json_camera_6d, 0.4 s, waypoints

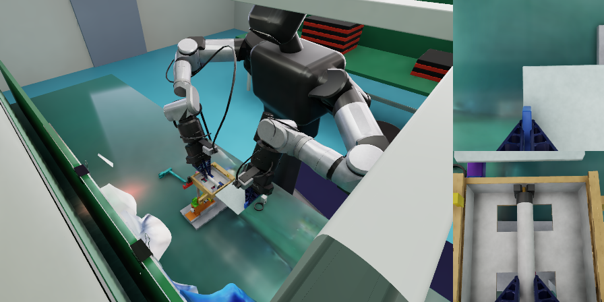R -75 100 979, 36 90 24, -73 43 -54, 13. L 74 180 845, -31 88 37, -69 -48 54, 7. Camera 871, 0 -76 -65
{"right": {"position": [-0.075, 0.100, 0.979], "rotation": [0.586, -0.023, -0.810, -0.726, 0.430, -0.537], "gripper": 0.013}, "left": {"position": [0.074, 0.180, 0.845], "rotation": [-0.648, 0.088, -0.756, -0.694, -0.476, 0.540], "gripper": 0.007}}

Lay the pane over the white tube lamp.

{"right": {"position": [-0.071, 0.098, 0.982], "rotation": [0.686, -0.070, -0.724, -0.697, 0.223, -0.682], "gripper": 0.000}, "left": {"position": [0.074, 0.180, 0.845], "rotation": [-0.649, 0.088, -0.756, -0.694, -0.476, 0.540], "gripper": 0.000}}
